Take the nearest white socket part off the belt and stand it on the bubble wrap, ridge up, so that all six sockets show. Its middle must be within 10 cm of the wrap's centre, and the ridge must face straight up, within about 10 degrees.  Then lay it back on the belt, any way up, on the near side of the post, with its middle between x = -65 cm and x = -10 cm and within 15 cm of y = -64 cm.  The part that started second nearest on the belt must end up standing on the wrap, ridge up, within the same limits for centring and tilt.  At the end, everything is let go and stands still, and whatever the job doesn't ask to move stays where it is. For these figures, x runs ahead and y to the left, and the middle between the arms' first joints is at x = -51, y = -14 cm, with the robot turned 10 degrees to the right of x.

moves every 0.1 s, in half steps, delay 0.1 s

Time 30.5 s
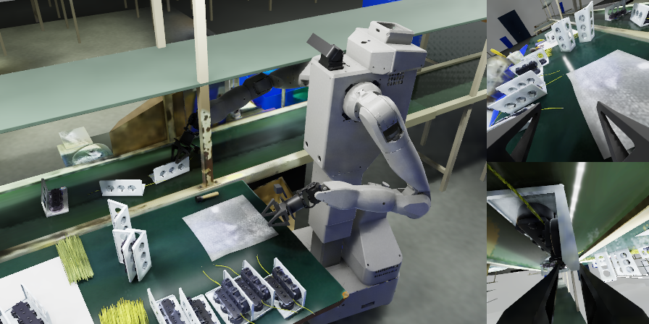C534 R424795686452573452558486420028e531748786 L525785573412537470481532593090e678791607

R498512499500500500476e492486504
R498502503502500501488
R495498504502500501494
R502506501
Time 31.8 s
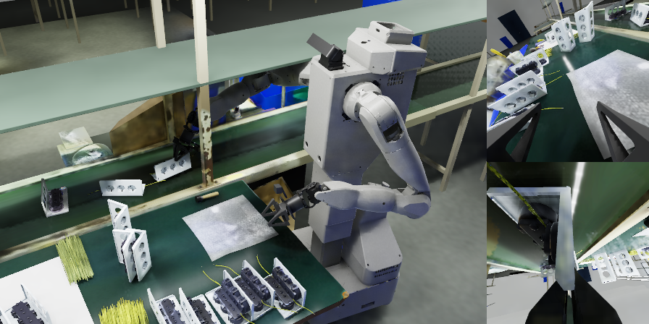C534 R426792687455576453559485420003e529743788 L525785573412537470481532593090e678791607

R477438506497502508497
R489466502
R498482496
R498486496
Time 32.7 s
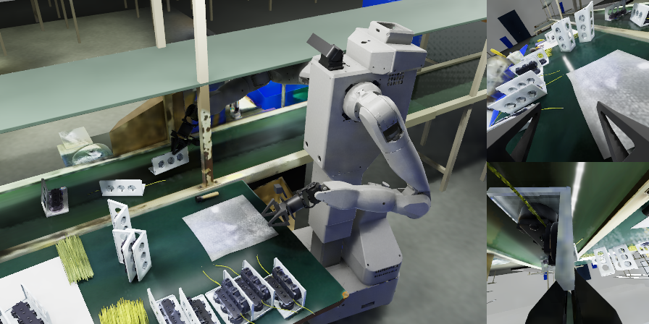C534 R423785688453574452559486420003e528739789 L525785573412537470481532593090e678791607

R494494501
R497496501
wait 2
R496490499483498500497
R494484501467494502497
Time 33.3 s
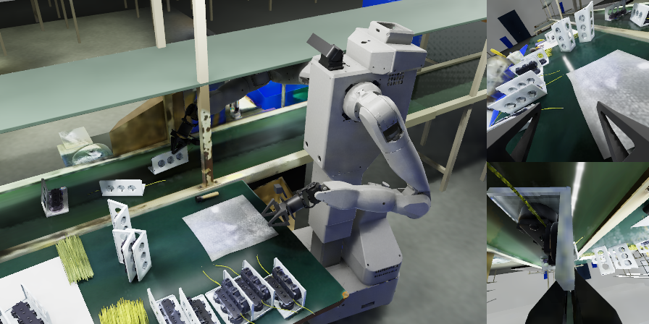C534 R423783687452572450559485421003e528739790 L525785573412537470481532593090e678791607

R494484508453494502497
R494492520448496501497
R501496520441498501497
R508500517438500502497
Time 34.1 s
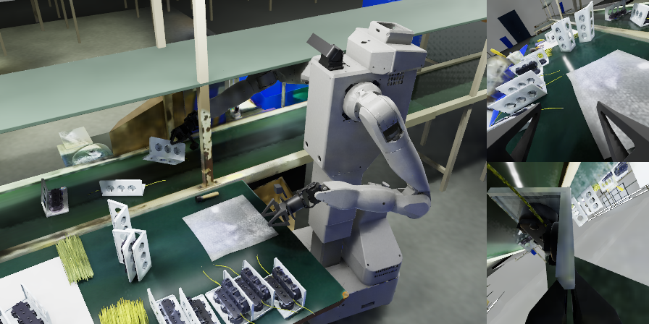C534 R422772692450510414564438455003e539743796 L525785573412537470481532593090e678791607

R548516518443514495497
R543522512463510494497
R551522513461512493497
R574516526450520488497
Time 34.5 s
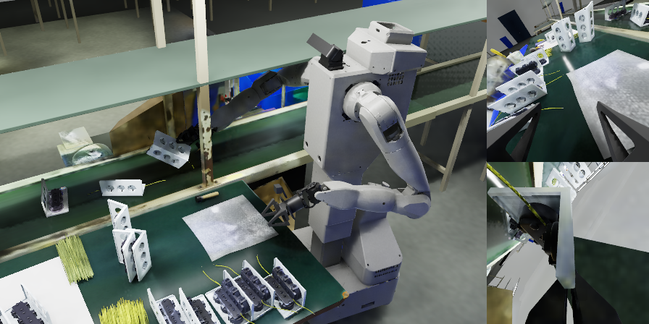C534 R428773695441482421559424473003e547750796 L525785573412537470481532593090e678791607

R601516537439526483497
R638540531443526471497e607524534
R664552537441530462497e626520540
R690554530441530455497e639512544
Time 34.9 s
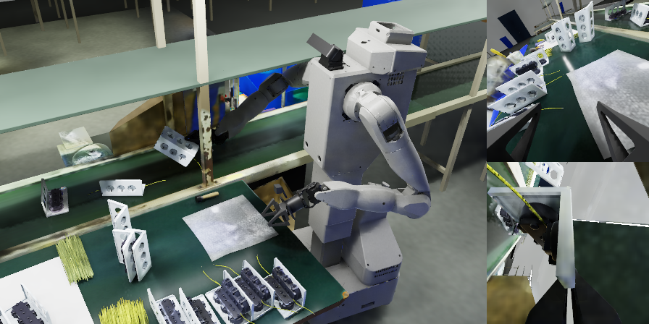C534 R439772700431467436552416487003e556753799 L525785573412537470481532593090e678791607

R715552525440530449496e654508547
R737548511440528442497e667506543
R759548497439526437497e682508539
R778546476441522431497e690512530
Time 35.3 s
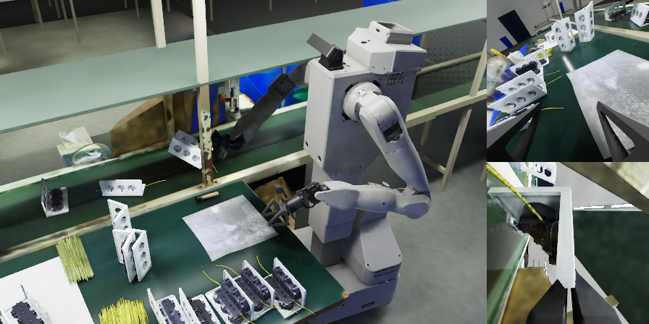C534 R454777701422467448540408498003e567755802 L525785573412537470481532593090e678791607

R793544457440520428497e702518519
R800536433444514426497e704526506
R803528411446510427497e704532492
R795522384450504427497e692544474
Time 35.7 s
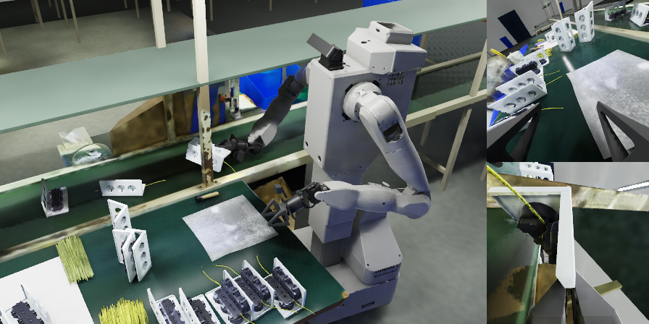C534 R475781697414474456524404511003e581758804 L525785573412537470481532593090e678791607

R778512362454498432497e676556458
R736502339463490444497e639572435
R678492328472482459497e597582418
R594480330485480483497e534592404
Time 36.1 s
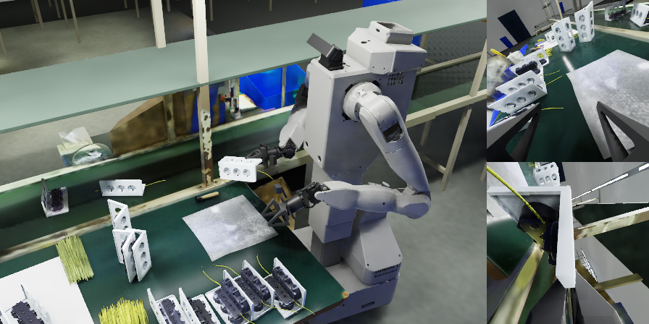C534 R512788677410496457491404527003e600766798 L525785573412537470481532593090e678791607

R528470338493480503497e483596397
R480474341502478511497e441592395
R458482341509476516497e418582393
R441488339514472519497e397574389
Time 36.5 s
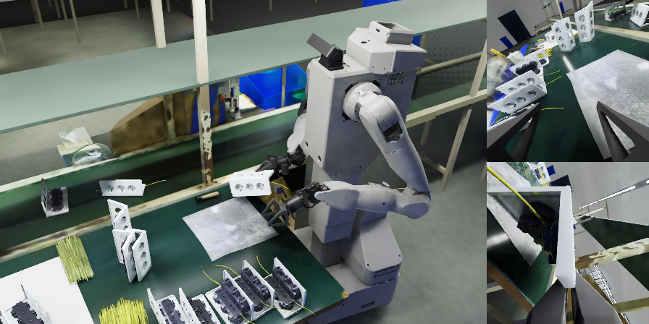C534 R518787652415500447483405527003e600780783 L525785573412537470481532593090e678791607

R427488330519470522497e380566382
R417490327522468525497e366556380
R410492330524468526497e359546380
R426490360519474522497e383532401
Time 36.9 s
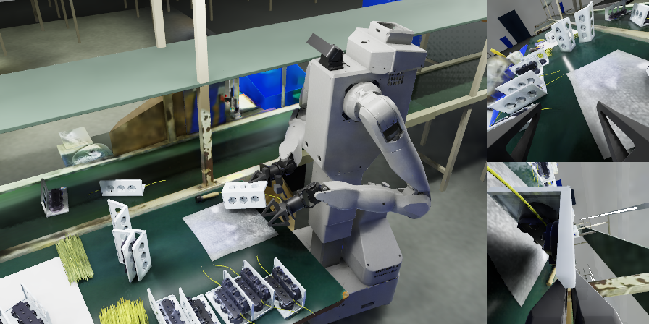C534 R509789633422500437487402516003e587788770 L525785573412537470481532593090e678791607

R426496367519476522497e387524403
R426500374519476522497e392516407
R435506393516480518497e411510420
R446512412511482515497e430506433
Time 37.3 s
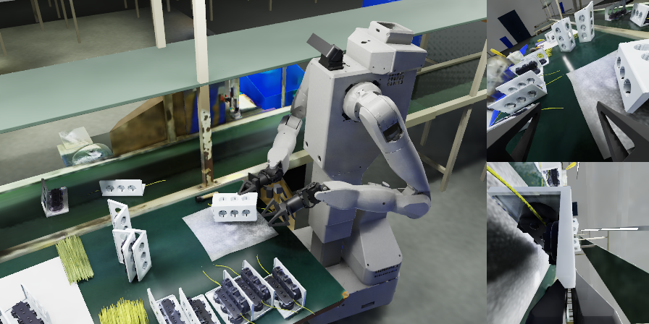C534 R498791616430501428495400504003e572792758 L525785573412537470481532593090e678791607

R469512445505490511497
R494512474501494506497
R510504485
R518504488
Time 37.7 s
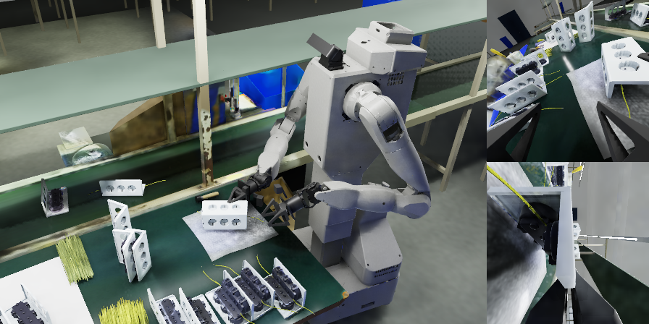C534 R490794608433501426500400499003e563792751 L525785573412537470481532593090e678791607

R517498490
R517498490
R516498491
R516498491
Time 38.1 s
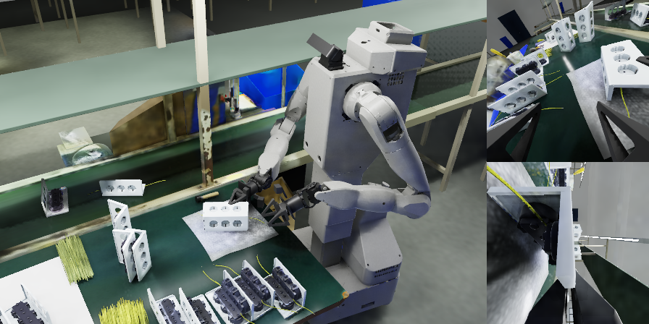C534 R490795608434501425500400498003e564792751 L525785573412537470481532593090e678791607

R512496493
R508496496
R504496498
hold
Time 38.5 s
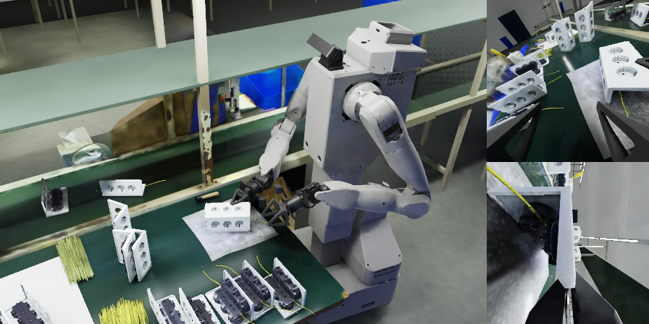C534 R492794607435501424500400499003e564792750 L525785573412537470481532593090e678791607

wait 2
R499504504504500501514
R502508508507500500508
R500512514516500501520
R495522521524502500512
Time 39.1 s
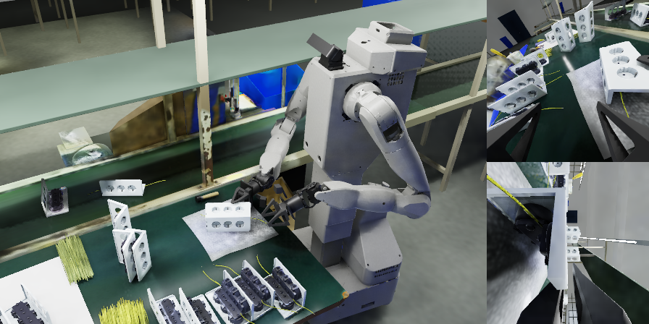C534 R493794607435502424501400497014e563792751 L525785573412537470481532593090e678791607

R493526522533502501522
R492528519539502500515
R492528512545500502523
R491526506548500501516
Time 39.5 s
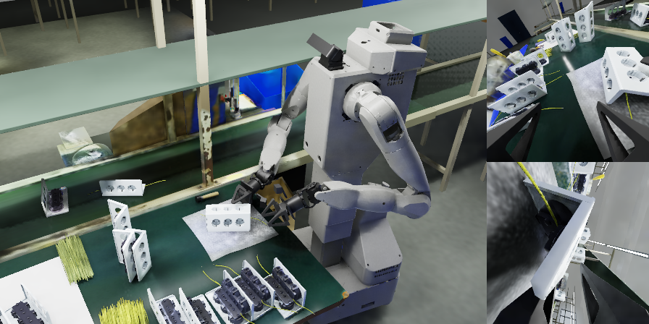C534 R493799610435519427501404474040e557789754 L525785573412537470481532593090e678791607

R490524500549500502522
R489518498549500502514
R489512498542500502518
R491504496535502502511
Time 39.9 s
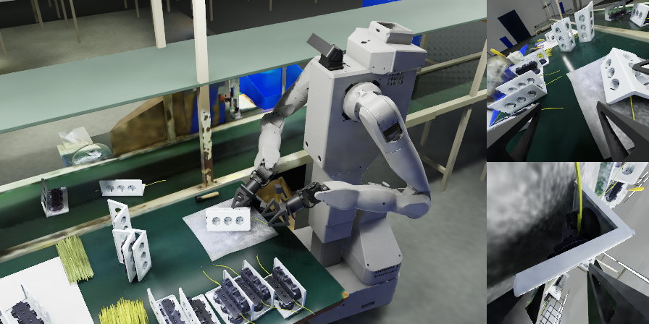C534 R493805610435543438502419442066e547785752 L525785573412537470481532593090e678791607

R492502504522502503507
R495504514514500500500
R496506527508500498500
R496508534506502499500
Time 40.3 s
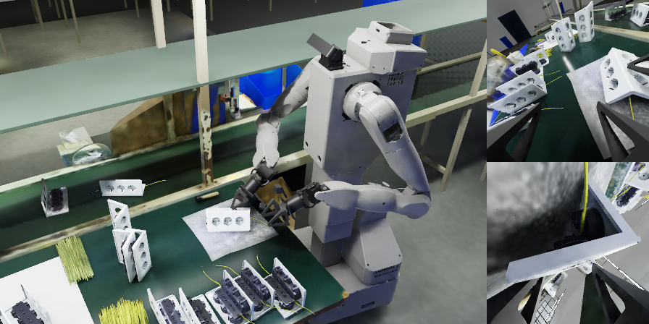C534 R492803610434550443503427432075e542783749 L525785573412537470481532593090e678791607

R493502532504498491475
R493498524504494481475
R488490514503486471485
R484490509504482466500
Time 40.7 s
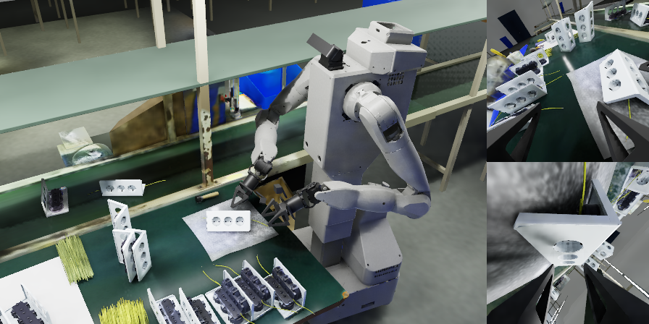C534 R493803613442556441500427431048e540781753 L525785573412537470481532593090e678791607

R479488503505474465500
R477488499504470462500
R475492498505468467500
R471492500505470475500
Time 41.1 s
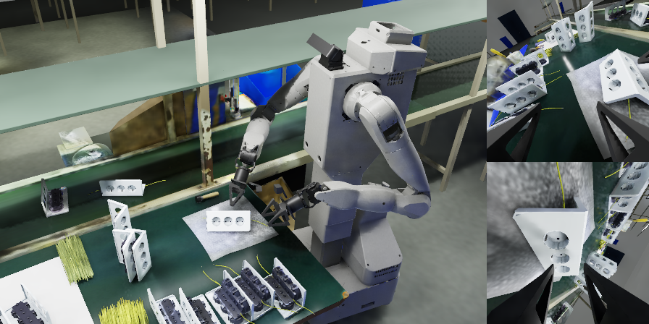C534 R492798611472567431496428431048e534776753 L525785573412537470481532593090e678791607

R478496500505474479500
R481498499502476482500
R483500500503480488500
R483502500504486491500
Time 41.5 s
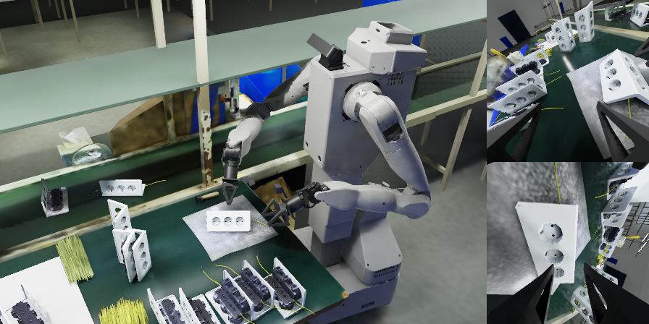C534 R490796610496570428501428430048e528772751 L525785573412537470481532593090e678791607

R488502499503494495500e495500489
R493506503
R497510505
R499514509
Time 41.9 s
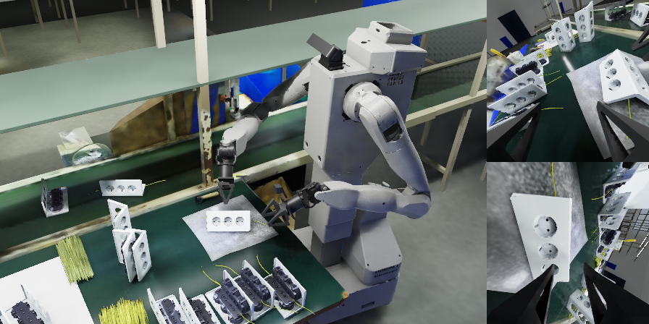C534 R487794609500569428503428431048e526771749 L525785573412537470481532593090e678791607

R499514509
R500512507
R499508504
R501504503
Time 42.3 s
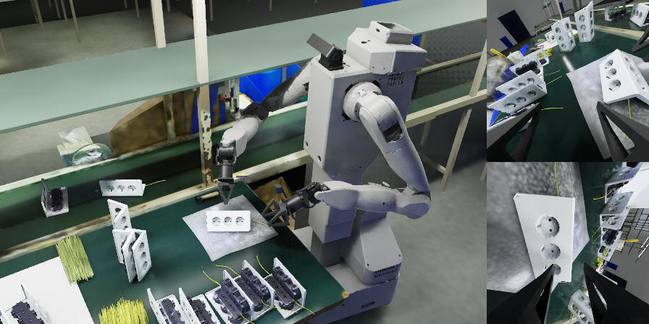C534 R487795609500570429502429430048e526771749 L525785573412537470481532593090e678791607

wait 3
R506510492
R512522482
R514532473
R517534468
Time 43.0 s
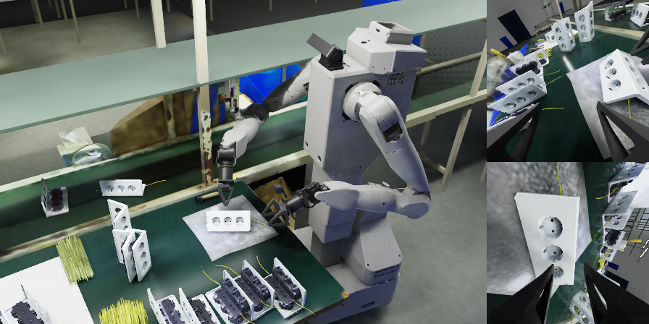C534 R488798608500571429502429429048e526772748 L525785573412537470481532593090e678791607

R509526472
R501518477
R498512482
R500510486
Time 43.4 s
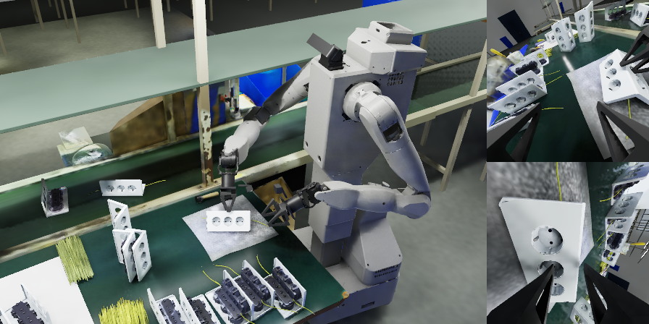C534 R490803604501571429502429429048e527774744 L525785573412537470481532593090e678791607

R501504491
R499500494
R497498498499500502460
R498498499499500502460
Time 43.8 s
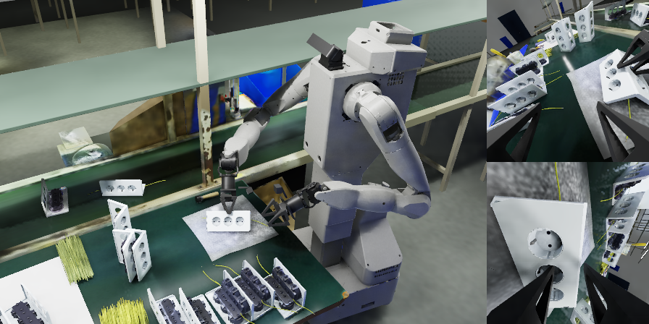C534 R490804603501571429502429429042e527774743 L525785573412537470481532593090e678791607

R499498497499500502464
R499504502502500501476
R499502502502500501476
R499502502502500501476
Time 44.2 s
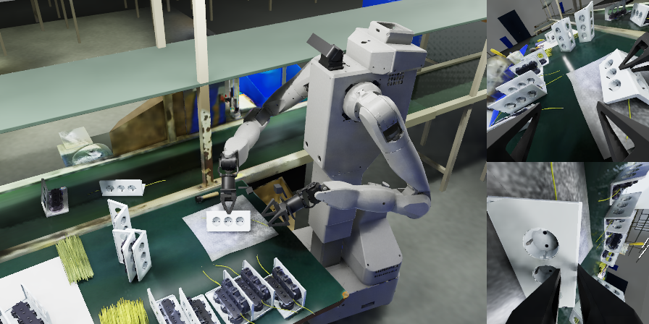C534 R490803602501570428502428430024e527774742 L525785573412537470481532593090e678791607

R499492502
R500482500
R500462500
R500444500
R499440494
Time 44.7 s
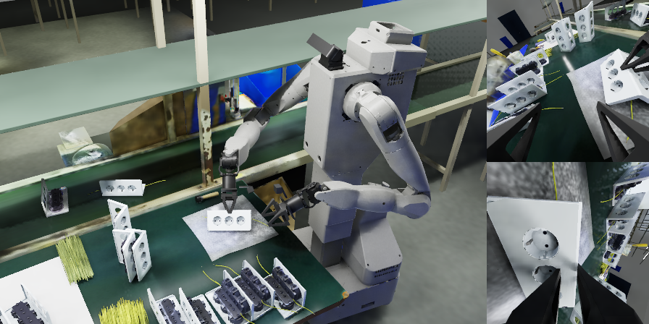C534 R491803603501573431502431427024e527774742 L525785573412537470481532593090e678791607

R494436491493502500490
R493454493493502500490
R498472492493500500490
R499484494
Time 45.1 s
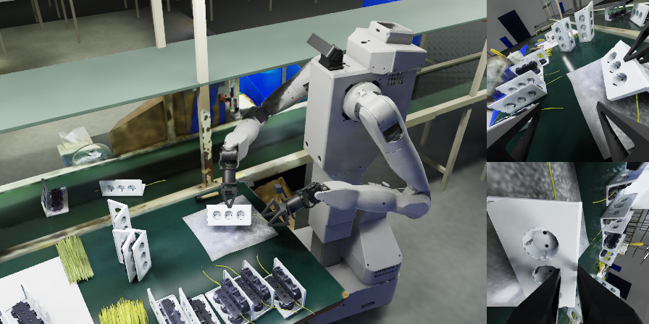C534 R491796603501573431502431428024e525773742 L525785573412537470481532593090e678791607

R499484494
R499484494
R500484493
R499486494
R498490496
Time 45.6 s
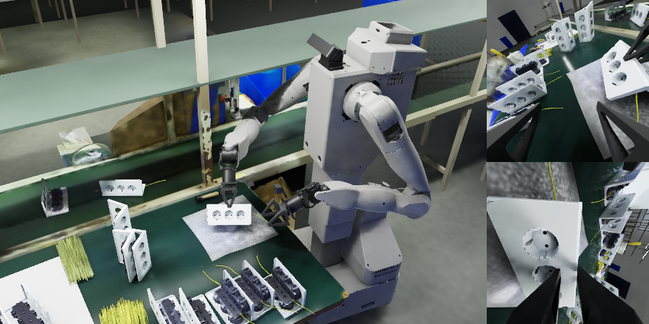C534 R491795603501572430501430428024e525773742 L525785573412537470481532593090e678791607

R498492496
R499496497
hold
hold
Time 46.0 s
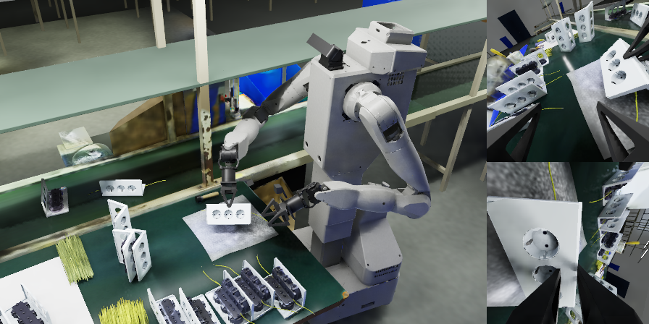C534 R490794602501571430501430429024e526773743 L525785573412537470481532593090e678791607

hold
R513494516497516498490
R525490531492532497490
R542492553489544498490
R539518546498528496490
R547518552496532495490
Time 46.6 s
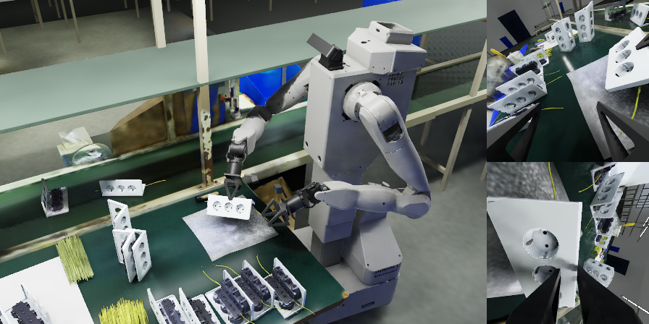C534 R494790608485566427486425435024e532775750 L525785573412537470481532593090e678791607

R534500560493546495490
R531488550491538499490
R544504559496536495490
R527514545501528496490
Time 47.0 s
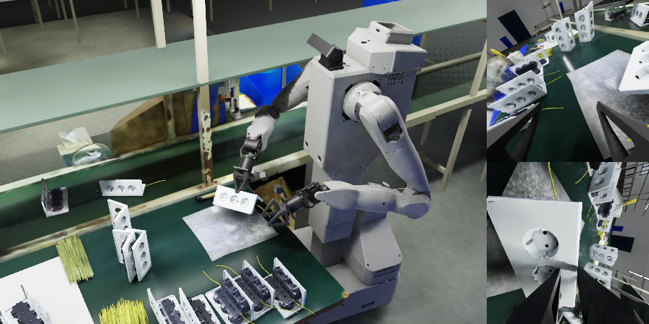C534 R499789618468563430468423445024e542779759 L525785573412537470481532593090e678791607

R529496568497538498490
R528496597496552495490
R523494629499558494490
R526510639502548489490e594494579
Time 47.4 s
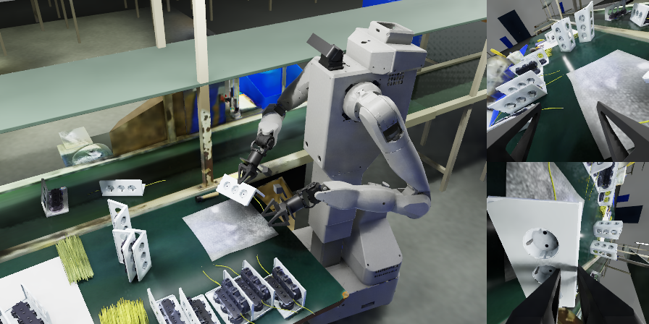C534 R502786632448562441452422460024e552780767 L525785573412537470481532593090e678791607

R504512640506536492490e590484581
R486508648507532493490e590472588
R479512662510526492490e584450603
R471520674513520492490e581430616
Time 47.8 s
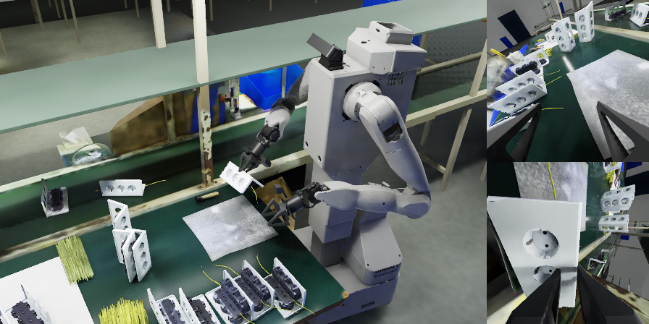C534 R502785653440565453442424471024e564777780 L525785573412537470481532593090e678791607

R465524679513512492490e581410626
R460526686512506493490e582392628
R454526696513502495490e582374631
R455528687512500496490e576374622
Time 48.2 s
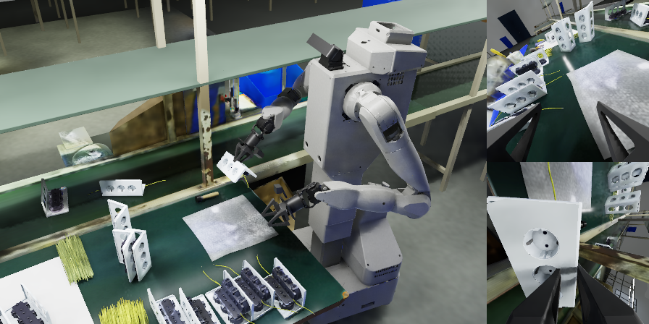C534 R496787673438568459438427472024e573769793 L525785573412537470481532593090e678791607

R458526675512498496490e571378609
R457528669511496498490e568382599
R461528660511496498490e567390587
R454532677511492498490e577388582
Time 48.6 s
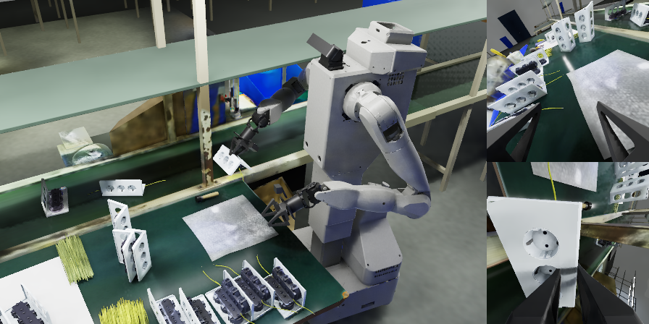C534 R491788689439569461437428471024e580759803 L525785573412537470481532593090e678791607

R450538691510490500490e591400569
R445544705510488500490e603418555
R444550706510488500490e606438540
R447556706508488498490e606460526
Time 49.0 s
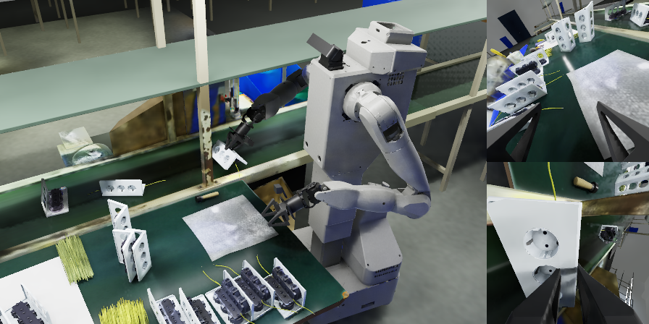C534 R485790705439569461439428467024e588752809 L525785573412537470481532593090e678791607

R457562688507490500490e599480512
R469568663506492499490e586500498
R490568614505496496490e565516486
R506558555505502493490
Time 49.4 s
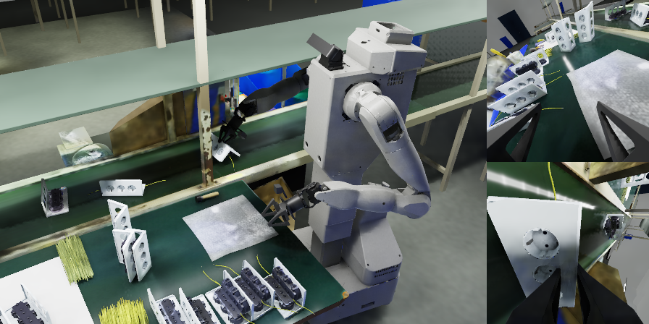C534 R476796730440569460444428460024e599749811 L525785573412537470481532593090e678791607

R514528497
R502504494e505512493
R498500503500500500524e505510493
R499502504500502500524
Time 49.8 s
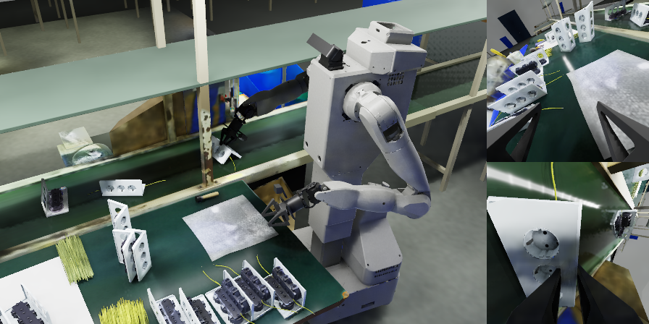C534 R478802733442571460442429460024e603751809 L525785573412537470481532593090e678791607

R501506506501502498522
R505510503501500498505
R503510502
R503508502
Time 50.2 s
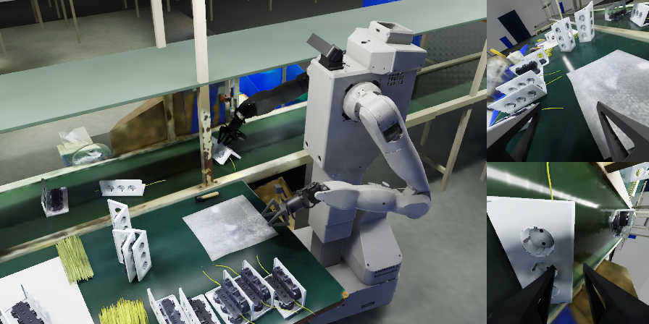C534 R477801733441570459442429460046e604752809 L525785573412537470481532593090e678791607

R502506504
R502504501
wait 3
R512492508
R521480515503500499500
R517454514e536518483
R512436503501496498500e527528478
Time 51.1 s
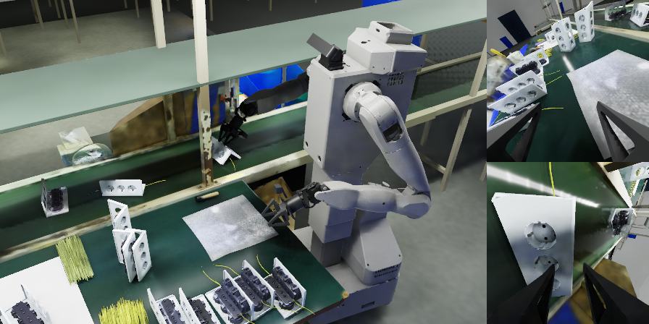C534 R479799735442571461442430459046e605752808 L525785573412537470481532593090e678791607

R461426476499490504500
R417426451500486507500
R400438441504484508487e364494511
R416448457504488508487e389492507
